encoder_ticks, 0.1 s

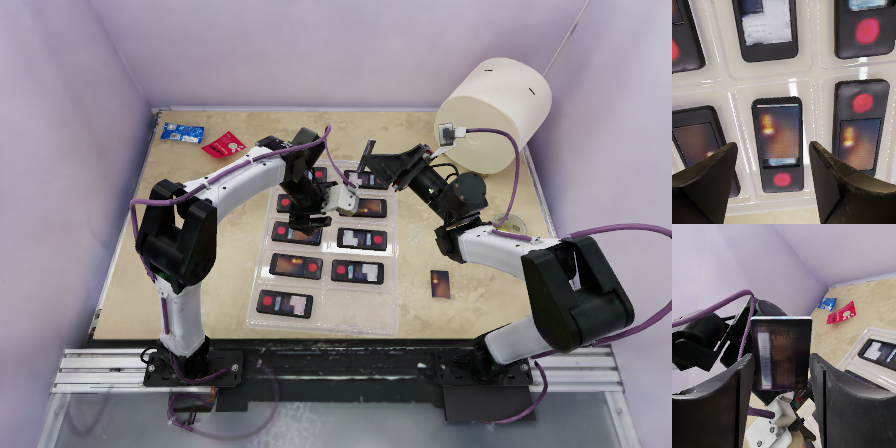R joints 20 88 36 67 -24 53, 365 -68 272, 69 69 23, 60 -36 -71, 44. L joints -32 114 90 -56 24 66, 325 59 81, -9 -42 -90, -98 18 1, 57. Camera -111 11 859, 48 -1 -88, 0 -100 1
2278,3047,2454,2813,1771,2653,44,1685,3347,3078,1410,2316,2803,57

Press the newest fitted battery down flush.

2278,3047,2454,2813,1771,2653,30,1683,3357,3013,1488,2311,2788,58
